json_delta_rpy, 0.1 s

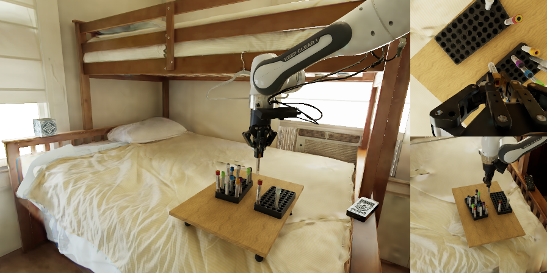R 610 -96 381, -2 -2 -100, 46 89 -3, 16. Camera 194 599 617, 69 -69 -22, -70 -71 3

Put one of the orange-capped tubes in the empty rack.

{"arm": {"position": {"x": -5.6, "y": 2.7, "z": -11.8}, "rotation": {"roll": -0.1, "pitch": -0.2, "yaw": 0.0}, "grip": 0.00}}
